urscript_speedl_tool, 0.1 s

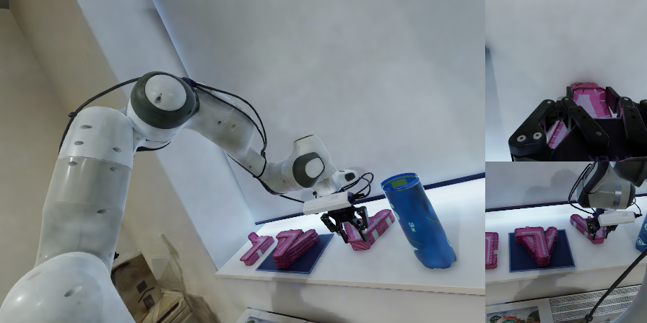R 190 382 682, 0 100 0, -74 0 67, 51. Camera 421, -1 2 100, 89 45 0

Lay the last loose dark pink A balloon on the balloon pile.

speedl(in_tool([-0.019, 0.000, -0.098, 0.00, 0.00, 0.00]), a=5)
rq_move(224)
